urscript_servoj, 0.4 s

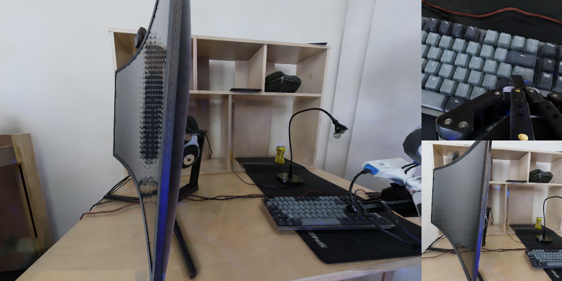R joints -8 19 -14 -148 145 142 14, 460 -145 44, 73 5 -68, 6 -100 -1, 0. Camera 125 382 342, 97 -15 -17, -16 -99 0
servoj([-0.1363, 0.3327, -0.2469, -2.5895, 2.5264, 2.4791, 0.2392])
rq_move(255)

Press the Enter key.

servoj([-0.1562, 0.1161, -0.2727, -2.6855, 2.3905, 2.5844, 0.3168])
